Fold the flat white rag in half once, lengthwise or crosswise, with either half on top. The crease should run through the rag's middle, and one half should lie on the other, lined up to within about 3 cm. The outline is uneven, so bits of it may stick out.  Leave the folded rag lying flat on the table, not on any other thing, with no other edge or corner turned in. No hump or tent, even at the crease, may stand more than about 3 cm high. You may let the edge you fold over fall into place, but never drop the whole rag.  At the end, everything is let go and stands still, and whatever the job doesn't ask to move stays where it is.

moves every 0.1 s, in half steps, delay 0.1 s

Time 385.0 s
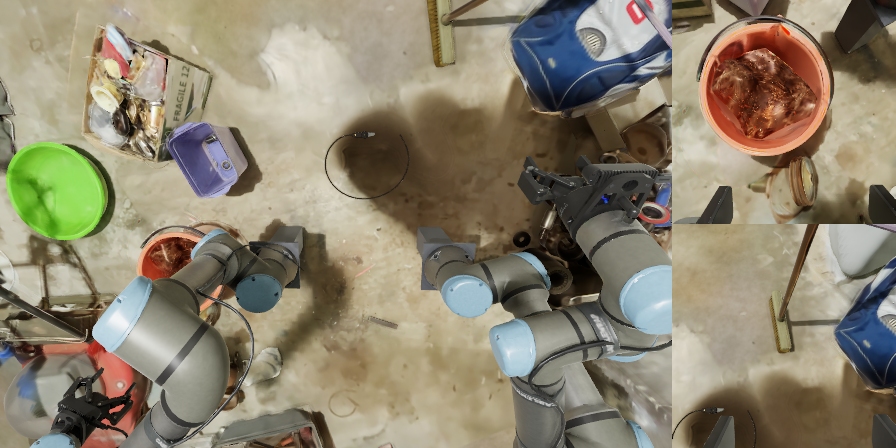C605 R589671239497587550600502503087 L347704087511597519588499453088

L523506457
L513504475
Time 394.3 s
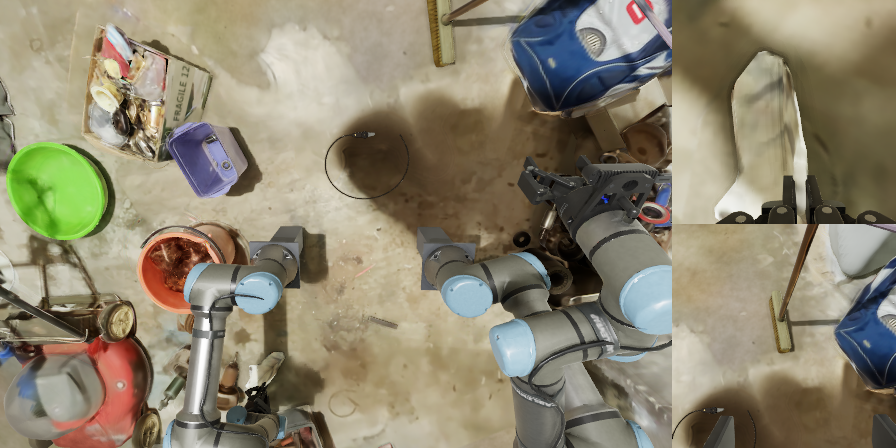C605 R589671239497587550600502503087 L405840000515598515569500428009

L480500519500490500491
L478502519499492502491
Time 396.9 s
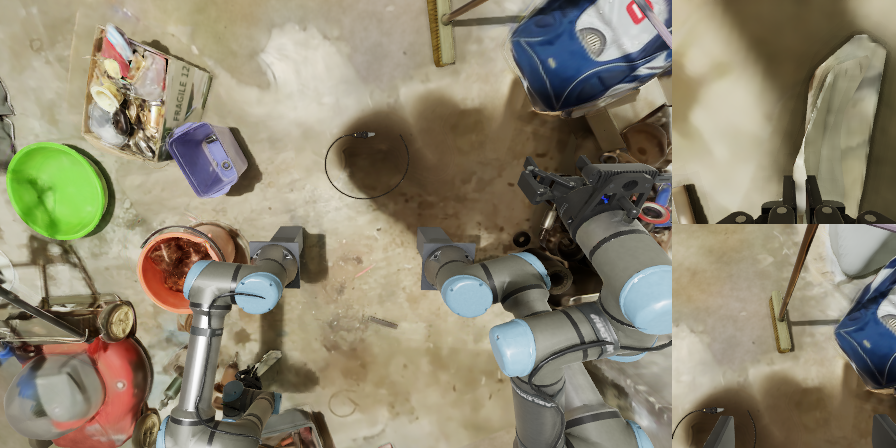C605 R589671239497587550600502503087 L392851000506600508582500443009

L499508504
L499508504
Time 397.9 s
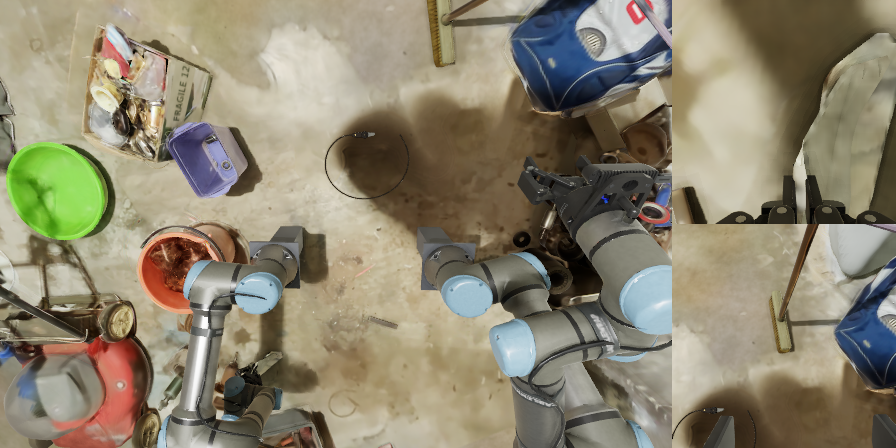C605 R589671239497587550600502503087 L391853000504600506583500444009

L499504502
L501504502
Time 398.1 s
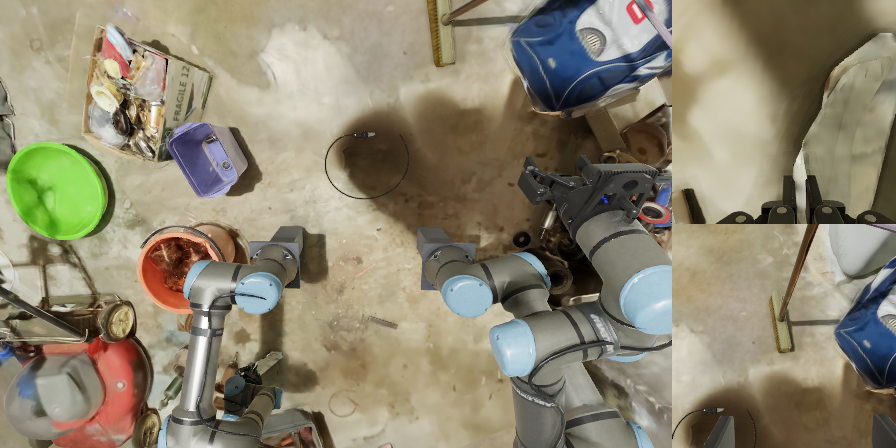C605 R589671239497587550600502503087 L391853000504600505583500444009

L501504502
L501504502
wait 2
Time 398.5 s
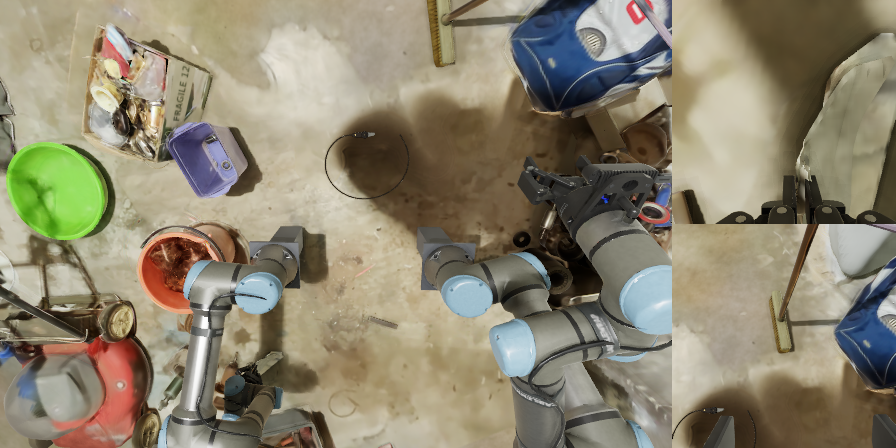C605 R589671239497587550600502503087 L391854000504600506583500444009

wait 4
L500500500500498500540
L500500500500498500540
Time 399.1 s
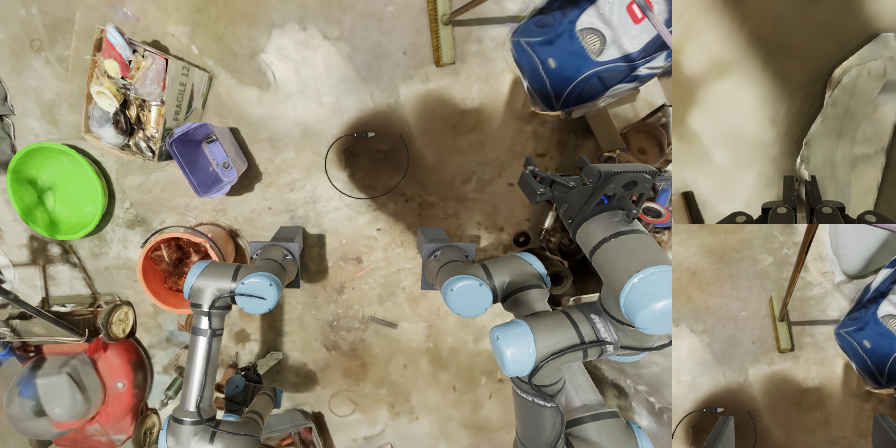C605 R589671239497587550600502503087 L391854000504600506583500444009

L500500500500500500540
L500500500500500500540
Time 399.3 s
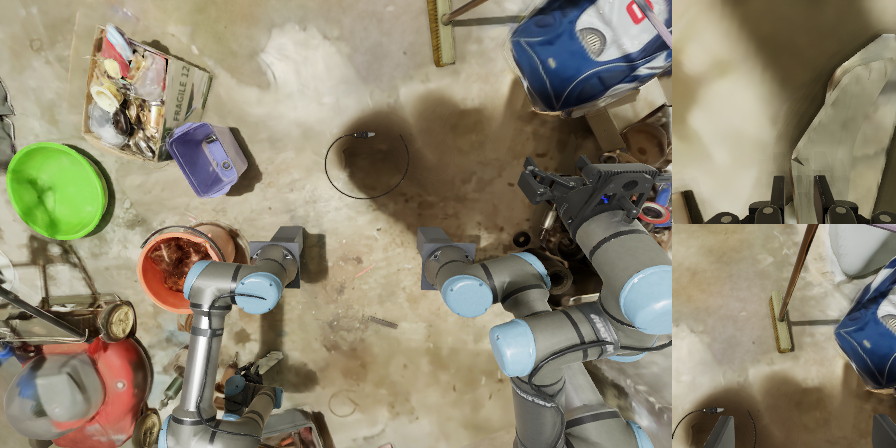C605 R589671239497587550600502503087 L391854000504600506583500444035

L500500500500500500540
L500500500500500500539
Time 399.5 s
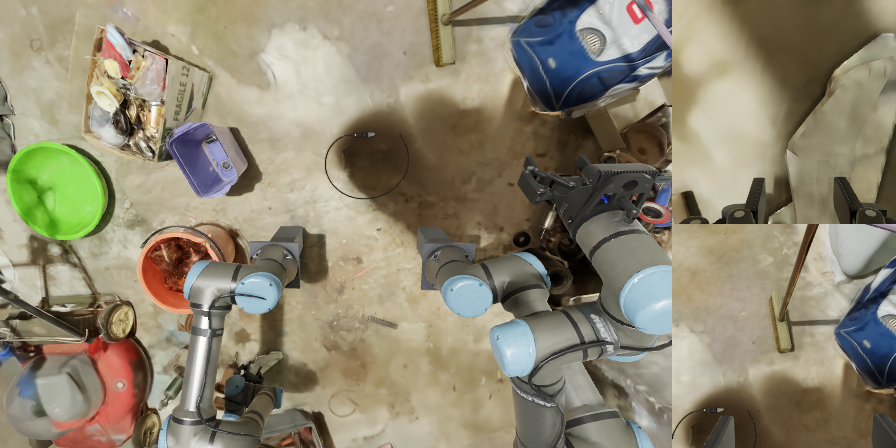C605 R589671239497587550600502503087 L391854000504600506583500444055

L500500500500500500526
L500500500500500500513
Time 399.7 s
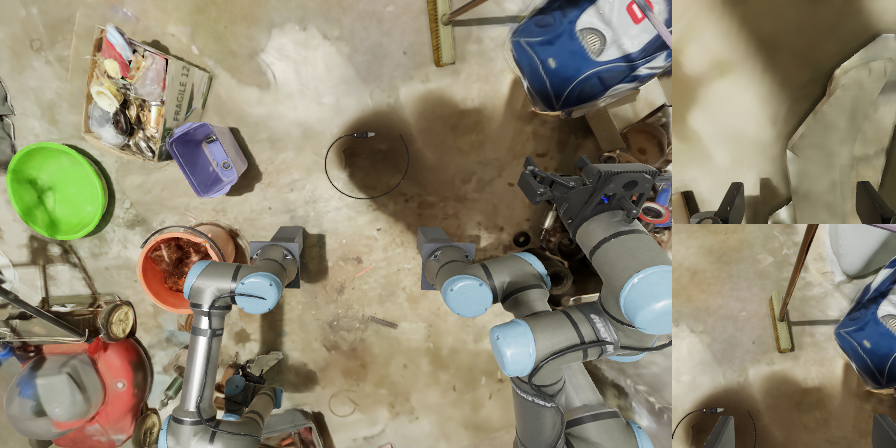C605 R589671239497587550600502503087 L391854000504600506583500444081

hold
hold
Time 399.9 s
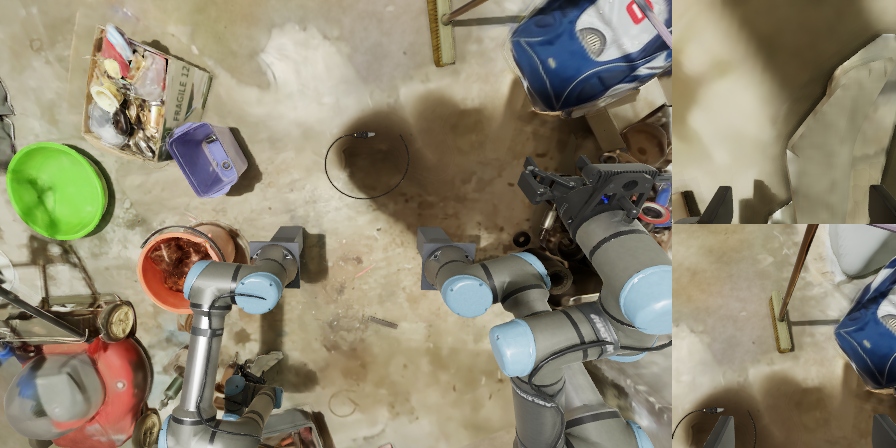C605 R589671239497587550600502503087 L391854000504600506583500444087

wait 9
L499478496
L498422491
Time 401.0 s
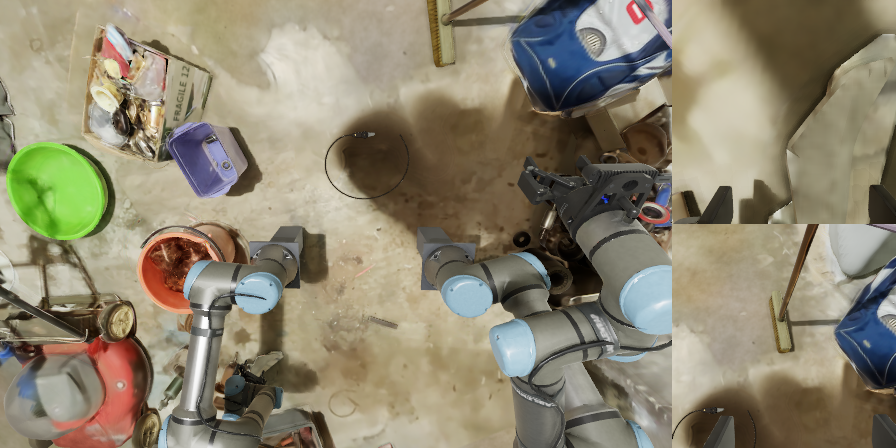C605 R589671239497587550600502503087 L391854000504600506583500444087

L499352489
L500306494
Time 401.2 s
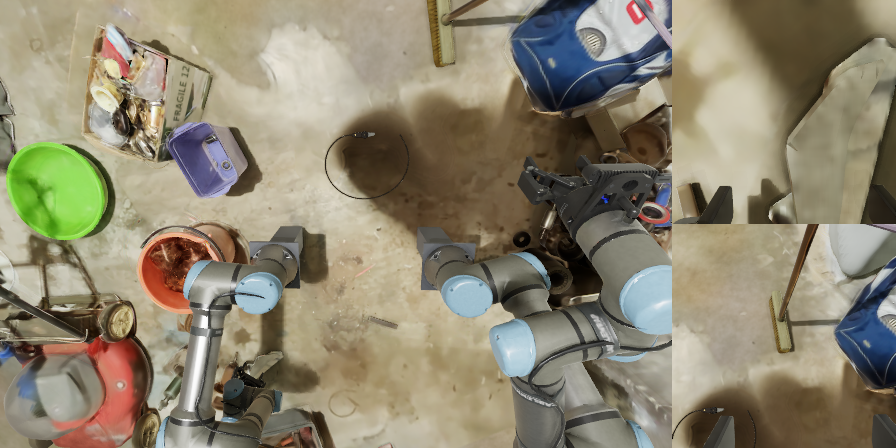C605 R589671239497587550600502503087 L391842000504600506583500444087

L499314502
L500366506
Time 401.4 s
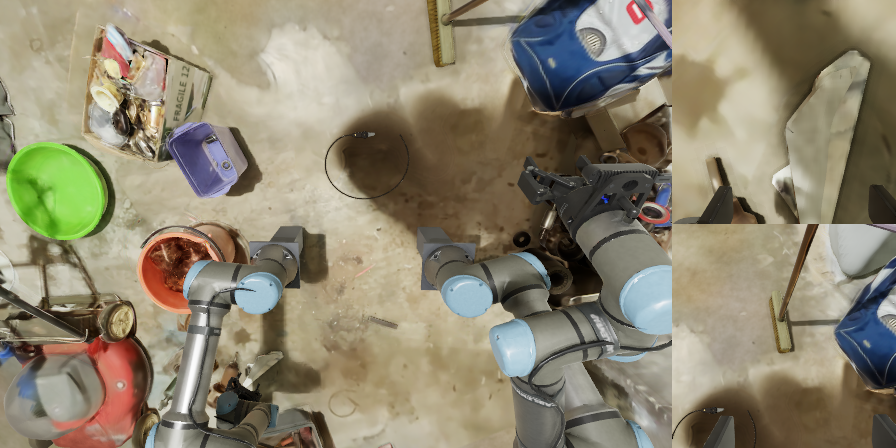C605 R589671239497587550600502503087 L391829000504600506583500444087

L501436504
L499482502
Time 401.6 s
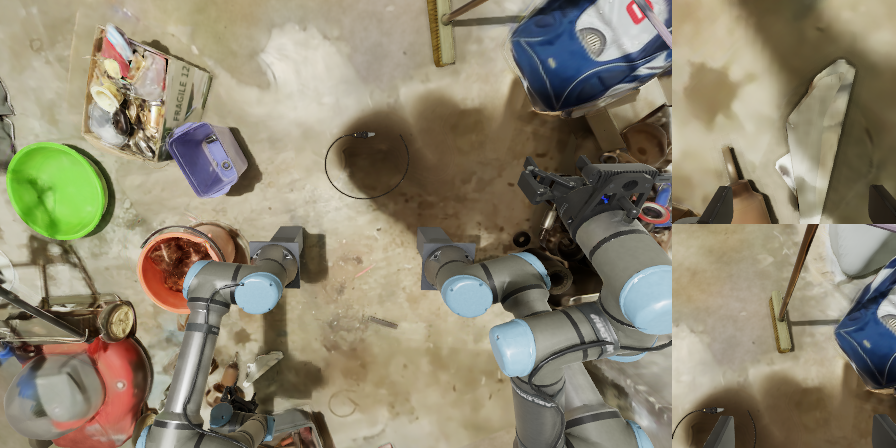C605 R589671239497587550600502503087 L391817000504600506583500444087

hold
hold
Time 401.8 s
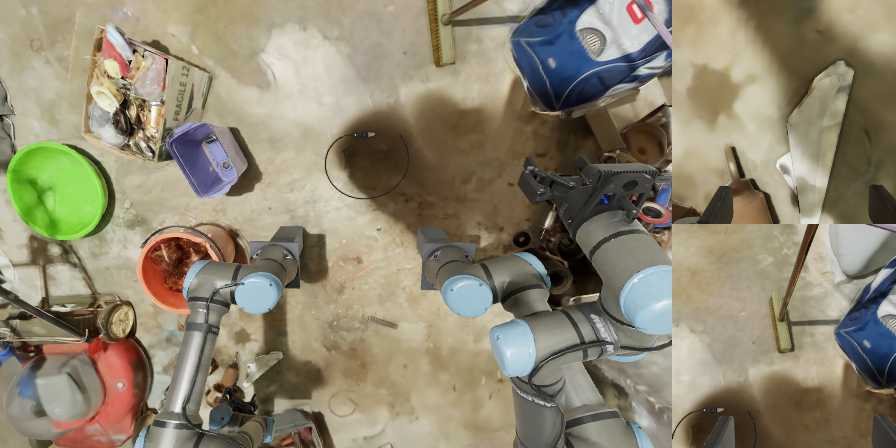C605 R589671239497587550600502503087 L391817000504600506583500444087

hold
hold
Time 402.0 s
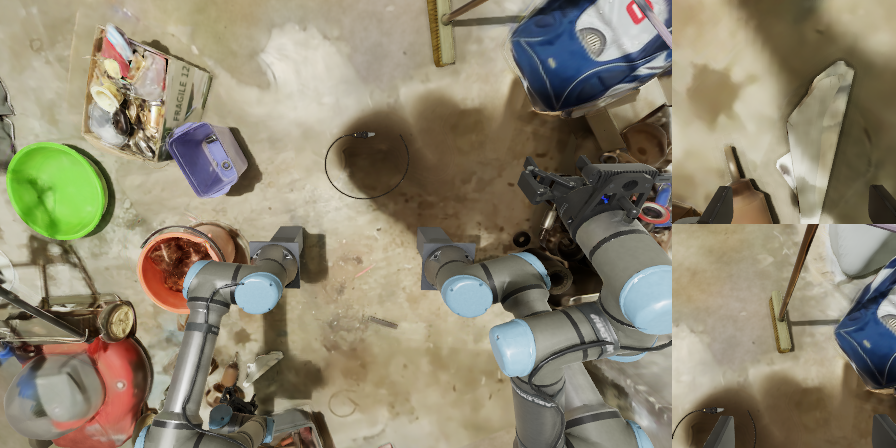C605 R589671239497587550600502503087 L391817000504600506583500444087

hold
hold
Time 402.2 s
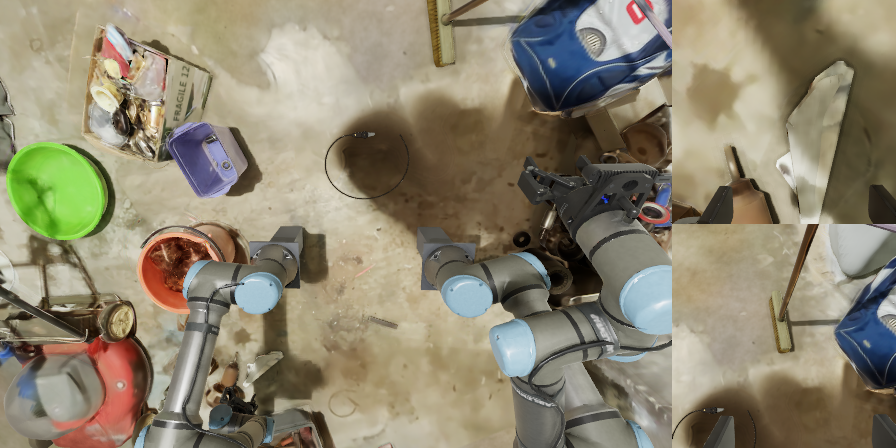C605 R589671239497587550600502503087 L391816000504600506583500444087

hold
hold
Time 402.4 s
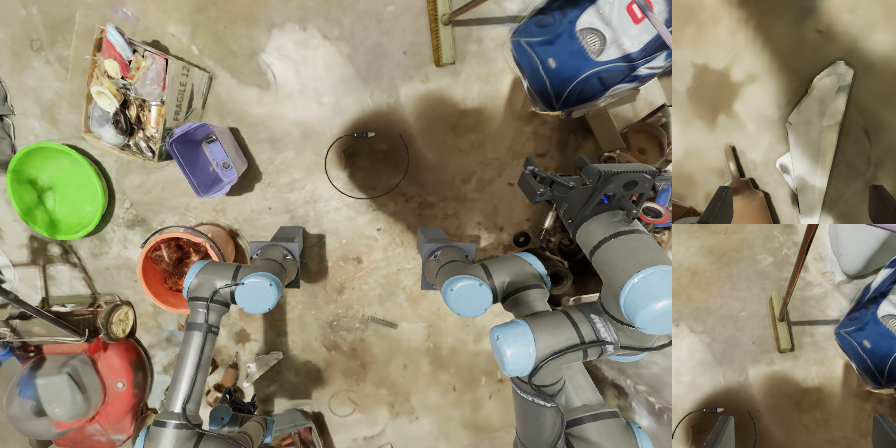C605 R589671239497587550600502503087 L391816000504600506583500444087

hold
hold
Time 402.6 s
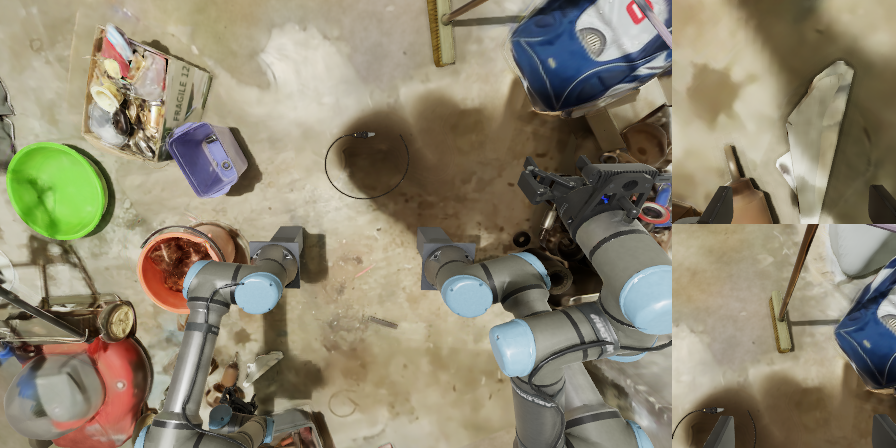C605 R589671239497587550600502503087 L391816000504600506583500444087

hold
hold
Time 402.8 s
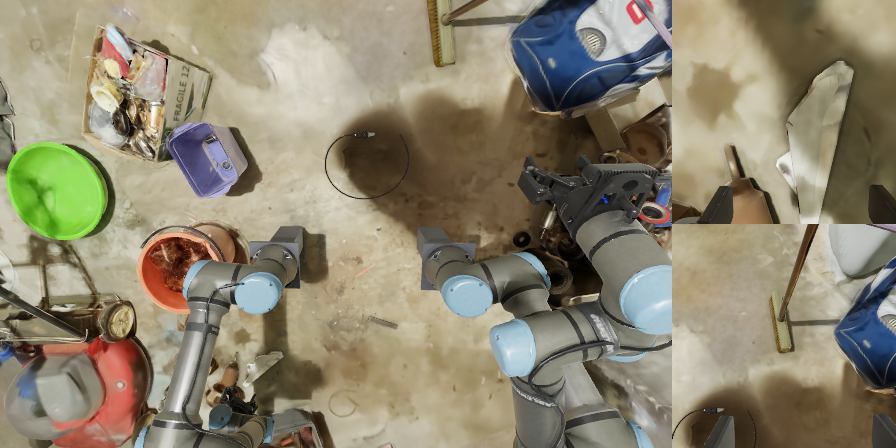C605 R589671239497587550600502503087 L391816000504600506583500444087

done
